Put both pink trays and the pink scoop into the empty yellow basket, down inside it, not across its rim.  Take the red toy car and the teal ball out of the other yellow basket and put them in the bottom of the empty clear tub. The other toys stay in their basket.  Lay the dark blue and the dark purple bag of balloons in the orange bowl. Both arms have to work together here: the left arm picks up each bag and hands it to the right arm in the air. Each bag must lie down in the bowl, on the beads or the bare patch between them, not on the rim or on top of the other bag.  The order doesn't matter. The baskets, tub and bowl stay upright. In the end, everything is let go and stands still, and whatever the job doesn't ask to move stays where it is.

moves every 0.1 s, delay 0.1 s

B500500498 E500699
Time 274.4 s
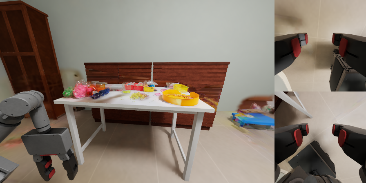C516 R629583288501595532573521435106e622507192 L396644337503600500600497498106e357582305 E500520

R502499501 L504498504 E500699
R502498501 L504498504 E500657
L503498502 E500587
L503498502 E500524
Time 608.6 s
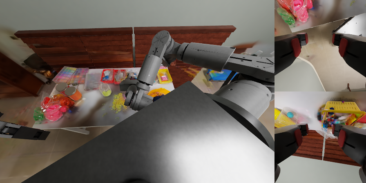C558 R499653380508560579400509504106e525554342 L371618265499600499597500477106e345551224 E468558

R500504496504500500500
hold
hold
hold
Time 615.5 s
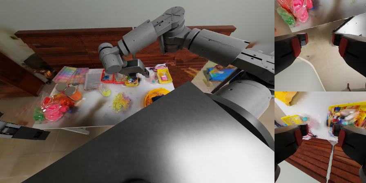C558 R506650383535583542406531517106e530536346 L371618265499600499597500477106e345551224 E468558

hold
R500502501
R500503500e496494493
R500502500e495492492
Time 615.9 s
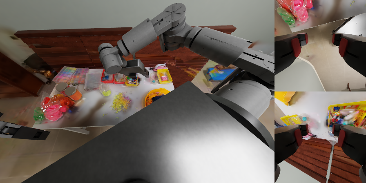C558 R506650383535583542406531517106e530533344 L371618265499600499597500477106e345551224 E468558

R499502500
R500502501
R500501500
R500500499
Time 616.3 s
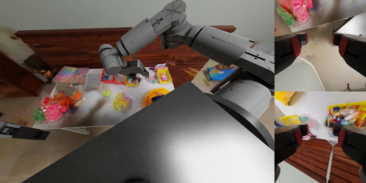C558 R506651383535583543406531517106e529532342 L371618265499600499597500477106e345551224 E468558

R499501498
R499501498e496497494
R500501498e496496494
R500500497
hold
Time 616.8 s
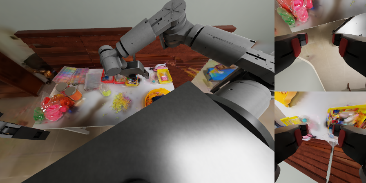C558 R506652382535584542406531517106e528531341 L371618265499600499597500477106e345551224 E468558

R498500499
R498500499
R498500499
R498500499
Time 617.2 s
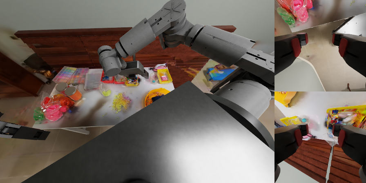C558 R505651382535583543406530517106e527531341 L371618265499600499597500477106e345551224 E468558

R498500499
R498500499
R498500499
hold
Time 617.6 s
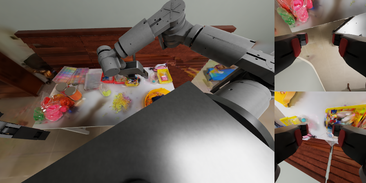C558 R504651382535583543406530517106e527531340 L371618265499600499597500477106e345551224 E468558

hold
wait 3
R501496499
R502491499499499499500
R506493497
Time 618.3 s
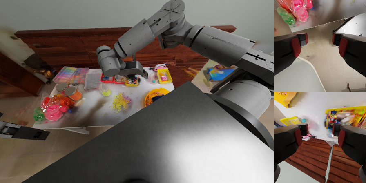C558 R504651381535584542406531517106e527531340 L371618265499600499597500477106e345551224 E468558

R508496495
R509499494
R508501494
R505501497
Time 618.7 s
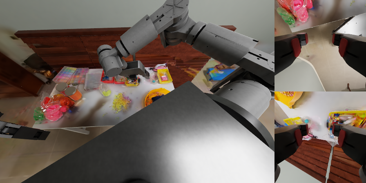C558 R507649378535583542406532515106e528528340 L371618265499600499597500477106e345551224 E468558

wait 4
R500501500
hold
R500501500
hold
R500502500
hold
hold
R500501499
R500502499
hold
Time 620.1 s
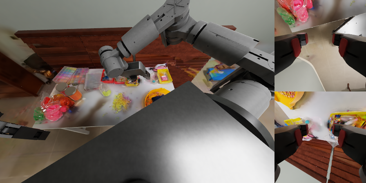C558 R508650378535584542406531516106e529528341 L371618265499600499597500477106e345551224 E468558

R500501500
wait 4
R499500501
R498500501
R498500500
hold
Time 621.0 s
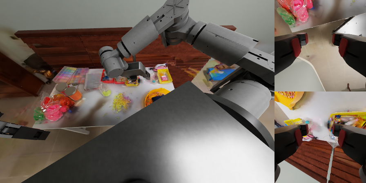C558 R508651378535584542407531516106e529528341 L371618265499600499597500477106e345551224 E468558

R498500500
R498500500
R497500500
R497500501
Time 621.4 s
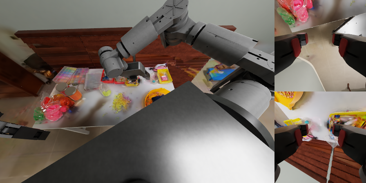C558 R507651378535584542406531516106e528529341 L371618265499600499597500477106e345551224 E468558

hold
R498500500
R498500500
R497500500
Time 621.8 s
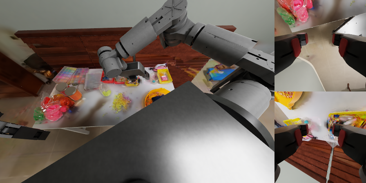C558 R507651378536584542407532517106e527529340 L371618265499600499597500477106e345551224 E468558

R497499500
R498499500
hold
hold
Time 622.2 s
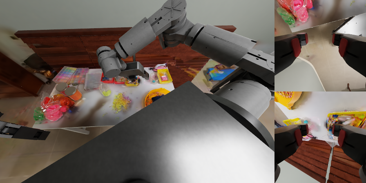C558 R506651378535584542406531516106e527530340 L371618265499600499597500477106e345551224 E468558

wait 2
R499500500
R498500500
R498500500
R497500500
R497500500
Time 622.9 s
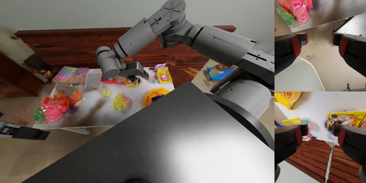C558 R505651378535584542406531516106e526530339 L371618265499600499597500477106e345551224 E468558

R498500500
R498500501
R497500501
R497500500
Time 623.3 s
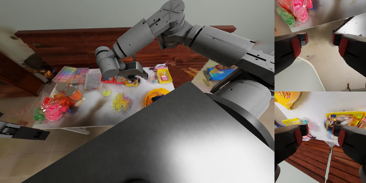C558 R504651378535584542406531516106e526531339 L371618265499600499597500477106e345551224 E468558

R497501500
R498500500
R498500500
R497500500
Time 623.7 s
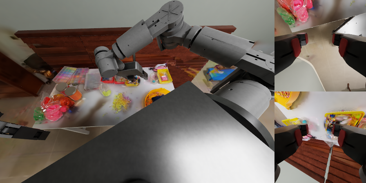C558 R503651379535584542407531516106e525531338 L371618265499600499597500477106e345551224 E468558

R497500500
R497500500
R498500500
R498500501
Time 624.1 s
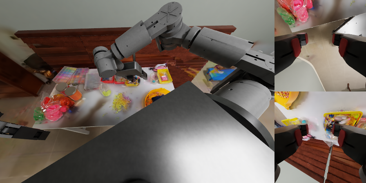C558 R502651379536584542407532516106e524532338 L371618265499600499597500477106e345551224 E468558

R498500501
R497500500
R497500500
R497500500
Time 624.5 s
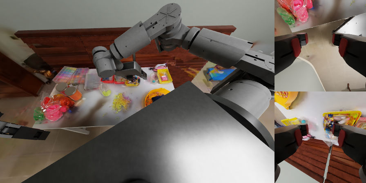C558 R501651379536583542407532516106e524532337 L371618265499600499597500477106e345551224 E468558

R497500500
R498500500
R498500500
R498500500
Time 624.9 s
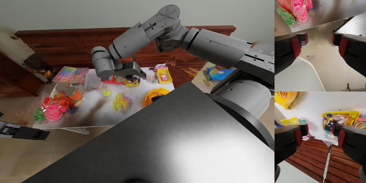C558 R500651379536583542407532516106e523533336 L371618265499600499597500477106e345551224 E468558

R497500500
R497500501
R497500500
R498499500
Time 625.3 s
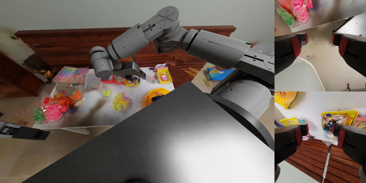C558 R499651379536583542407532516106e522534336 L371618265499600499597500477106e345551224 E468558

R498500500
R498500501
R497500500
hold
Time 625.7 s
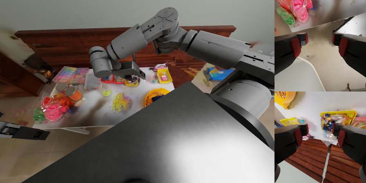C558 R498651379536583542407532516106e522534335 L371618265499600499597500477106e345551224 E468558

hold
hold
hold
R500493502
R500486503
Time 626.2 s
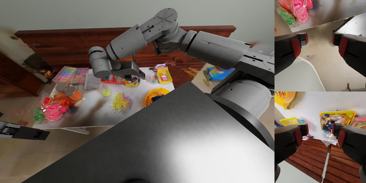C558 R498651379535584542407532516106e521534335 L371618265499600499597500477106e345551224 E468558

R499485506
R498485510
R499491506
R500497502e500494498
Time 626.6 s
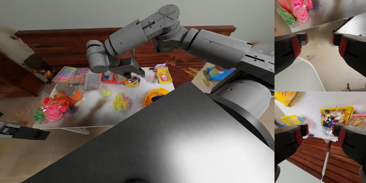C558 R497646381535584542406532515106e522532335 L371618265499600499597500477106e345551224 E468558

hold
hold
hold
hold
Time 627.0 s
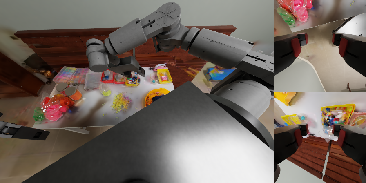C558 R497645382536584542407532516106e522530335 L371618265499600499597500477106e345551224 E468558

R496493500499497501500
R493487499498495502500
R492489500495485504500
R493494500493475506500
R494496501494472507500e555454522
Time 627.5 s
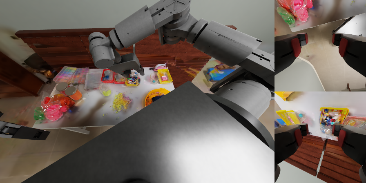C558 R494642381525587542404528498106e530523338 L371618265499600499597500477106e345551224 E468558

R493496502495471508500e555459515
R493497501497471508500
R493498501500471508500
R491500501501471507500
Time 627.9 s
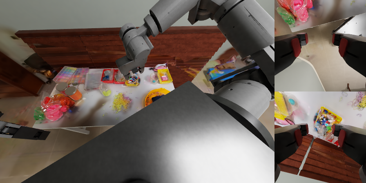C558 R491641381497591541412517456106e553509347 L371618265499600499597500477106e345551224 E468558

R491500501501471506500
R491502501497470503500
R490505501494470500500e542508513
R490507501494471500500e535513513
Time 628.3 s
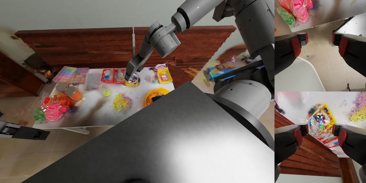C558 R488642380476591535435511425106e573508353 L371618265499600499597500477106e345551224 E468558

R490509499494471502500
R491510499494471503500
R491510500495471505500
R493509498497477505500
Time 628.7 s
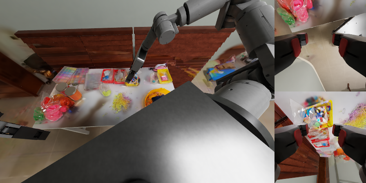C558 R482645381461591511480504402106e587517360 L371618265499600499597500477106e345551224 E468558

R496507498498483504500e506511505
R498504498498491502500e498500500
R498500499
hold
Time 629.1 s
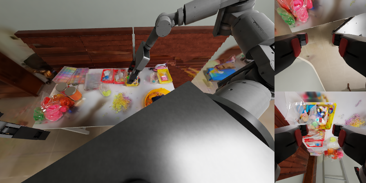C558 R481648381457590500500500400106e591524363 L371618265499600499597500477106e345551224 E468558

hold
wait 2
R500502500500500500478
R499505500501500500478
R499505500501501500493e493492497
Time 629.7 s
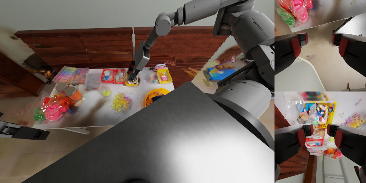C558 R481648381456590500500499400067e591524363 L371618265499600499597500477106e345551224 E468558

R499505500500501500475e492491496
R498504501500500500477
R499505500500500500495
R499508500500500500493
